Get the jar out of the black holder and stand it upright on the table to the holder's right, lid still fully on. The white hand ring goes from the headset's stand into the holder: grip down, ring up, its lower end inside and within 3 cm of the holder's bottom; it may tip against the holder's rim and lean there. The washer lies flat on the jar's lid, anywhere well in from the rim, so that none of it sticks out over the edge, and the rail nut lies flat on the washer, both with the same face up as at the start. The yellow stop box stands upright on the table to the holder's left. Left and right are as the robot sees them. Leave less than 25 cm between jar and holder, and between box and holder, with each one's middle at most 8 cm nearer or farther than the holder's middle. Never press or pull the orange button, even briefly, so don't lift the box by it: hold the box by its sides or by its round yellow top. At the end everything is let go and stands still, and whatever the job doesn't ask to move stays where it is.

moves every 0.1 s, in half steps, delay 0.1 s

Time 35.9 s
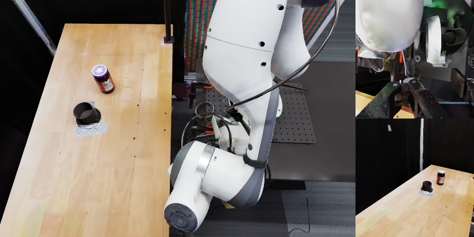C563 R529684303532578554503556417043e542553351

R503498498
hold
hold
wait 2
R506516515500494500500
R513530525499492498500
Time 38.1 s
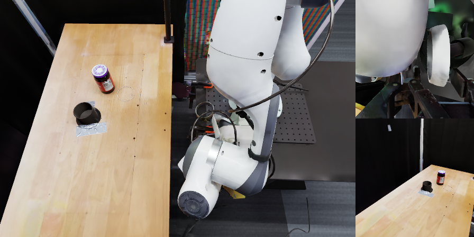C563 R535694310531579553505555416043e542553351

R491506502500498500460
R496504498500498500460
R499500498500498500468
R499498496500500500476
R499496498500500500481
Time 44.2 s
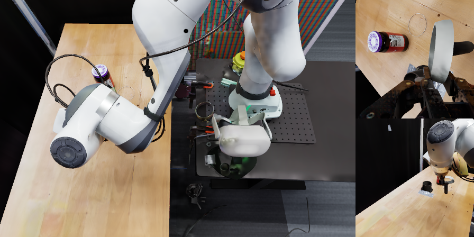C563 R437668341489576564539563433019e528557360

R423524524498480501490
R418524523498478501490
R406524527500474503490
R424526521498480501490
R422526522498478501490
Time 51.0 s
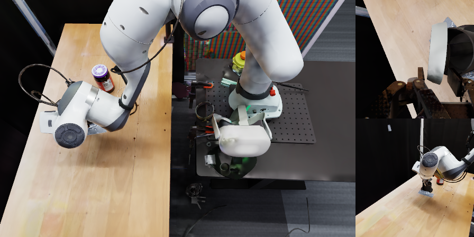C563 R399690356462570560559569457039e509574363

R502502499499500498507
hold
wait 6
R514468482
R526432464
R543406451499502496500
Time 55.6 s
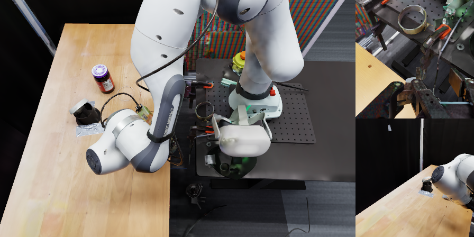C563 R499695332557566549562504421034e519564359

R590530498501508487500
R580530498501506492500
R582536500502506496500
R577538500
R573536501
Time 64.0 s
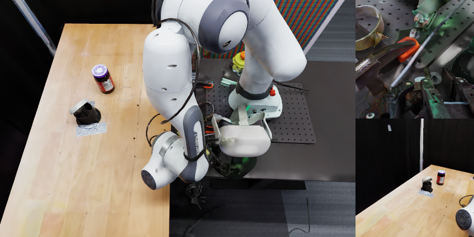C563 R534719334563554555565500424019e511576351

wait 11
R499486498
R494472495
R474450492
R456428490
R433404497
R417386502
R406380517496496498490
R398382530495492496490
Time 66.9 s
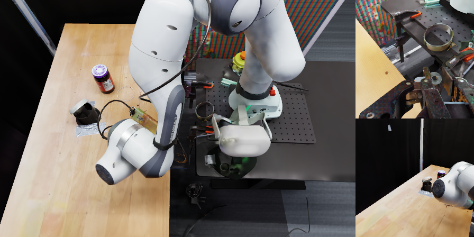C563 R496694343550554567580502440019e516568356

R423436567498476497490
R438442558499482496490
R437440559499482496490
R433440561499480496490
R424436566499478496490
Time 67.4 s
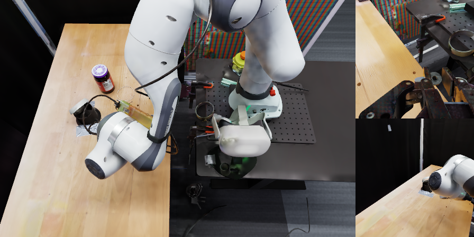C563 R482689351540555573587502451019e517567358

R441442558498482494490
R439440559498482494490
R436438562499480496490
R427436566499478496490
R443442557499482496490
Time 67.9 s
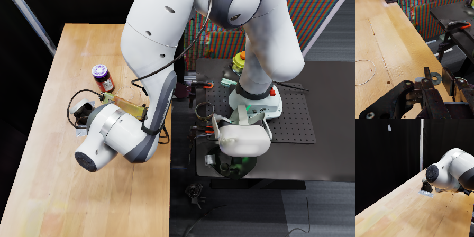C563 R470684358532555577592502460019e517566359

R441442558499482496490
R436444562499482496490
R427442566499480496490
R444450556499484496490
R439456555496486495490
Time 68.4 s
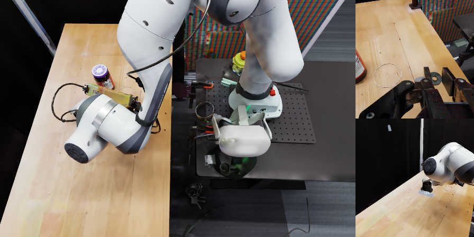C563 R457678366523554581596502471019e517565361

R431460555496486495490
R422462560496484495490
R413468561496486495490
R411476561496488495490
R411484558496490495490
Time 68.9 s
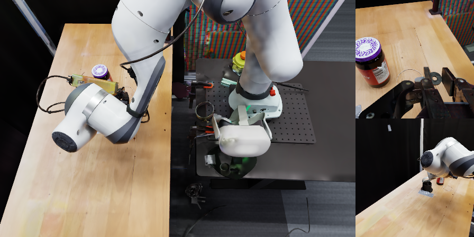C563 R445674372517554583598502479019e516566363

R407494556496494495490
R407498553498496494490
R411502551498498494490
R432500540
R440498537
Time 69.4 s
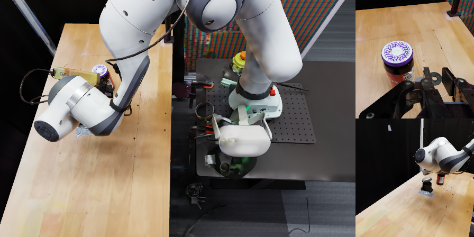C563 R430675379514554583598502482019e511571364

R448494534
R450490534
R458488534
R465486533
R469484533
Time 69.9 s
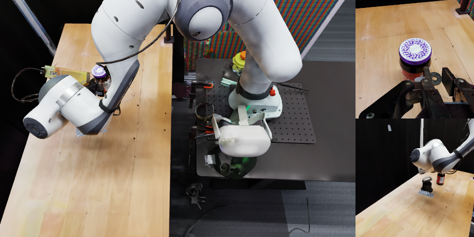C563 R422677382514555582598502482019e506577364

R474484532
R476482532
R478482531
R481482531
R484480529
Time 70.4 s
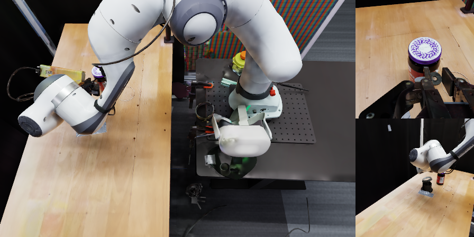C563 R417678383514555582598502482019e504580364

R490480527
R495478526
R497476527501500494490
R499476526501500494490
R499476526501500494490
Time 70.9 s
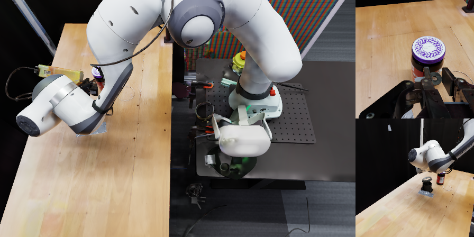C563 R416678383514555582598502482019e503581364

R499480523
R502484516
R504490505
R506492498
R505494494
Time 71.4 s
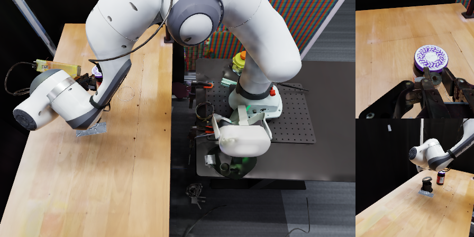C563 R415676387516554583598500482019e503581365

R505496496
R504498499
R506500501
R507502502
R504502502
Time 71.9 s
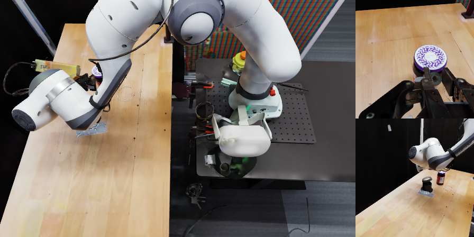C563 R415675386515554582598500482019e504581365

R504502502
hold
hold
hold
hold
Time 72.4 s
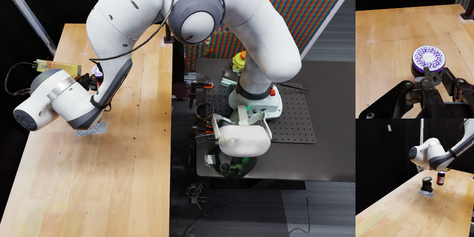C563 R416675387516554583598499482019e504580366

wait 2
R502508523
R507514547
R506514545
R510514550
R509510546
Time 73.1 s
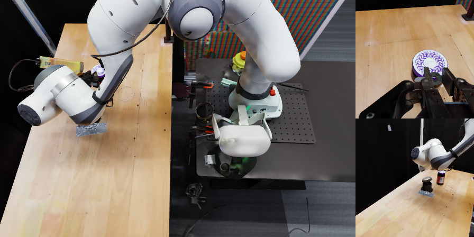C563 R417677392516554582598499482019e504579368

R509510543
R508506534
R505508531
R503508525
R502508523
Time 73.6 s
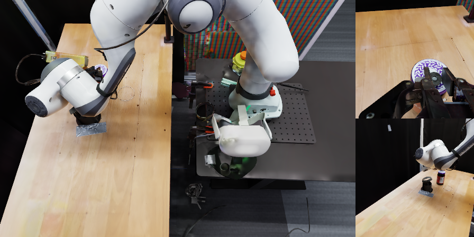C563 R419679398516555582598498482019e505577371

R501508522
R500506517
R498508511
R498512507
R496512505
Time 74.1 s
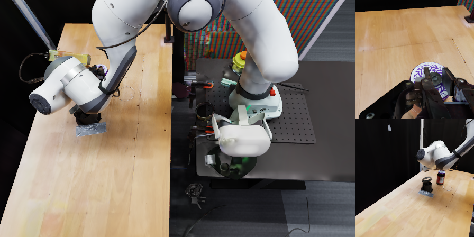C563 R420681401516555582598498482019e505577372

R496510505
R495508506
R492506506
R492504506
R492504506
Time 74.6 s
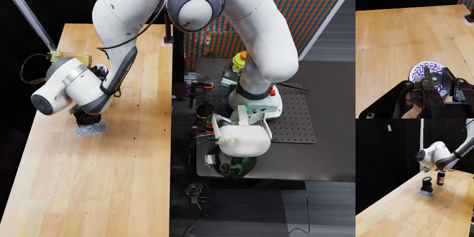C563 R420682401516555582598499482019e505577372

R494504505
R496502501
R496502498
R496502495
R496502495
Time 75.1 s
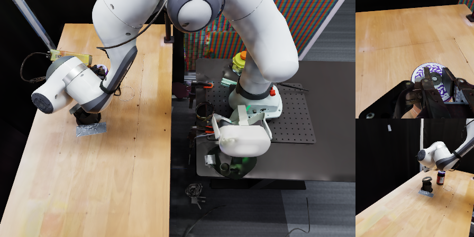C563 R419682402515555582598500482019e505577372

R498502497
hold
hold
hold
hold
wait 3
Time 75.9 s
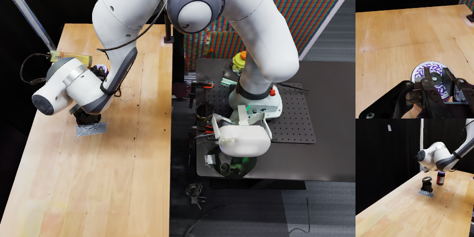C563 R419682402515555583598500482019e505577371

hold
hold
hold
hold
R503500500500500500514
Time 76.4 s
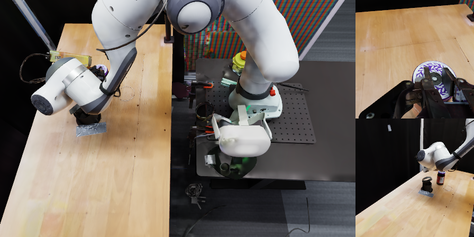C563 R419682402515555582598500482019e505578371

R503500500502500499511
R503500500502500499511
R503500500500500500505
hold
hold
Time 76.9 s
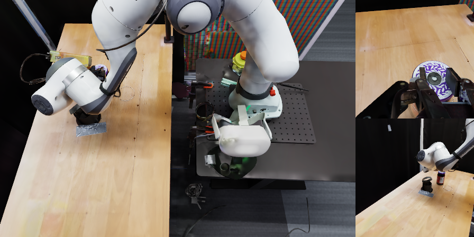C563 R419682402515555582598500482030e505578371

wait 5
R509468486500502500500
R518438474500506500500
R543442461497516502500
R568456450492526503500
R579478452492530503500
R591496455492532503500
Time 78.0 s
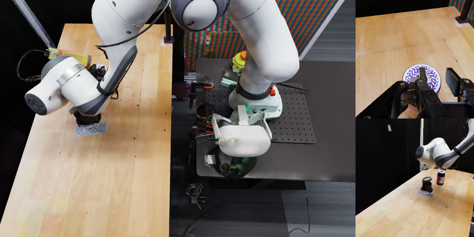C563 R425676396522555580596501473030e507575370

R600506457492534503500
R605510457492534506500
R581504468494526505500
R584500468494526505500
R590500464494530505500
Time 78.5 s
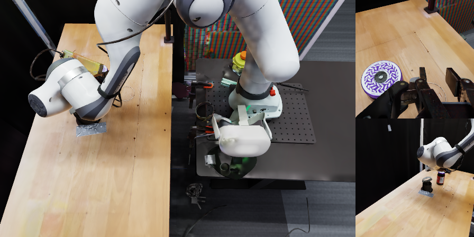C563 R438678390534558574590502457030e509572370

R601502458494534505500
R581498468492526503500
R584498468492526503500
R588500465494528505500
R600504461492534506500
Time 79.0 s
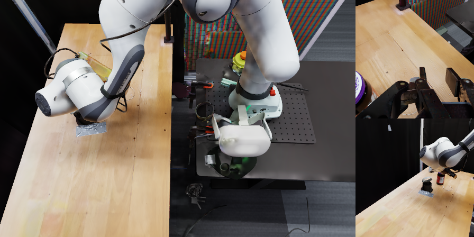C563 R452681383546560565581502441030e512569370

R579500469492526506500
R581502468492526506500
R584504466490530507500
R595508460489534508500
R575506470492526509500
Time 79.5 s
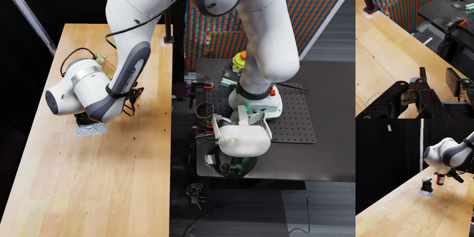C563 R465682378555561557571502429030e515565370

R576506469492528509500
R583506464490530510500
R594508458490536510500
R572504469492528509500
R575502470493528510500
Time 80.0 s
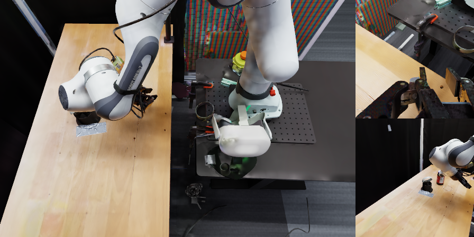C563 R478685372563564545557502418030e520561371

R580504464491532512500
R592508457491536512500
R574502468493528510500
R575504470493528510500
R580506466493530510500
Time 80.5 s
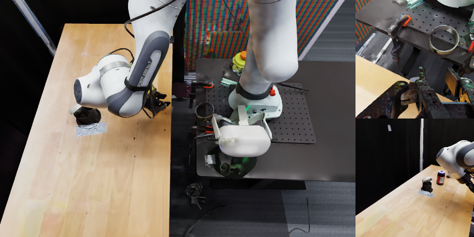C563 R491687366567566532543501410030e525557372

R589510462493534510500
R594514463493530510493
R596518465493528510493
R589518469495524511494
R587526473495520511500
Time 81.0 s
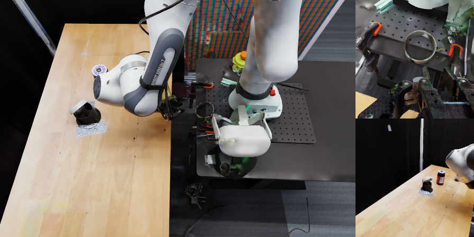C563 R506691359571568519528498404023e531553373

R585532477497516510500
R577530480497514510500
R577536483499510508500
R573536484499508508500
R567534483499506508500
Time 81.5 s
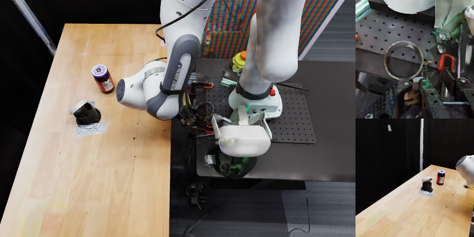C563 R521698356571569514522498402023e535551372

R547522486499506506500
R538518487499506506500
R531518485499506506500
R531520485499504506500
R528518484499504506500
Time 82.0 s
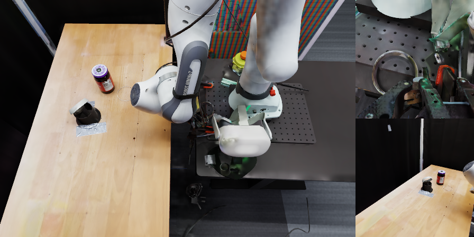C563 R530703355570570514521498402023e535551371

R525518484499504506500
R521516485499506506500
R519514486499506506500
R518514487498506504500
R517514485
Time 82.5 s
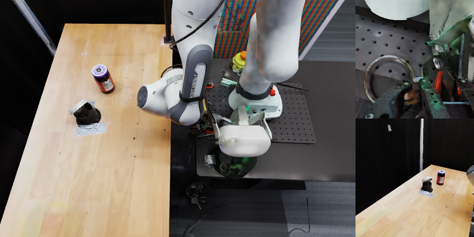C563 R535706354570570513521498402023e535551371

R514512485
R509508486
R505506486
R503504488
R502504489
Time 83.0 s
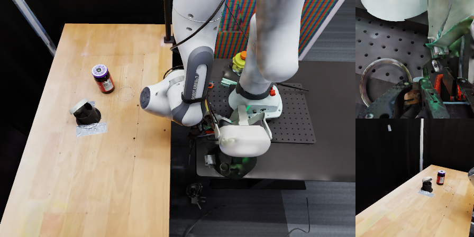C563 R536707354570570513521497402023e534552371

R502504489
R501502492
R501500494
hold
hold
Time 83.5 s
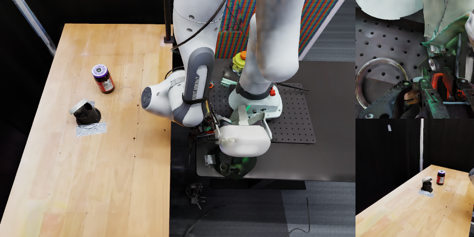C563 R537708352569571511519497402023e534552370

hold
hold
hold
hold
hold
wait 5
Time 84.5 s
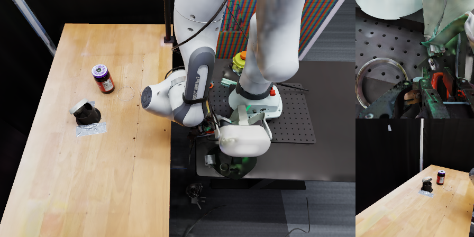C563 R536708352569572511519497402023e535551370

hold
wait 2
R513510501
R526520501500498500500
R533530501
R534534500
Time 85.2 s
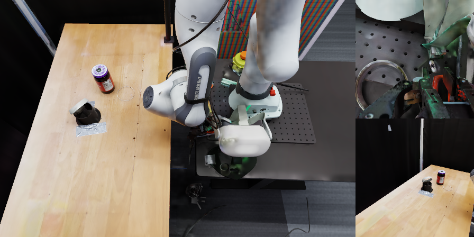C563 R538708353568572512519498402023e535551370

R529532496
R524530495
R518528494
R516528495
R516526495
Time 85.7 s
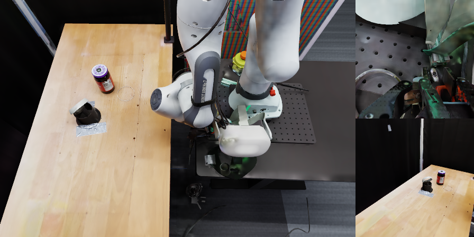C563 R543712353568573512520498402023e533552369

R516526495
R516526495
R512524496
R509520496
R505516496
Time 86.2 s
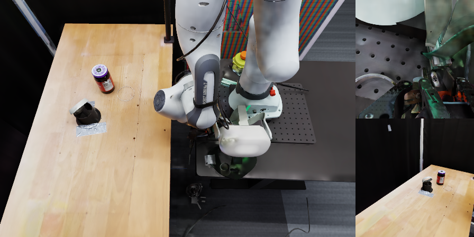C563 R545714353568572512520498402023e531554369

R502514496
R502512496
R502512496
R502512496
R500508497
R496506498
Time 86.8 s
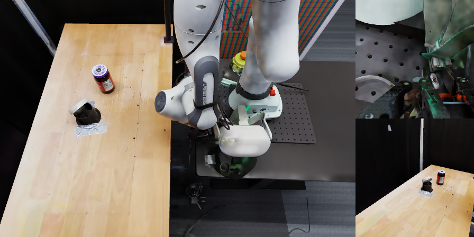C563 R546715353568572512520497402023e529554369

R494502499
R496500501
R497500502
R498498504
R498498504
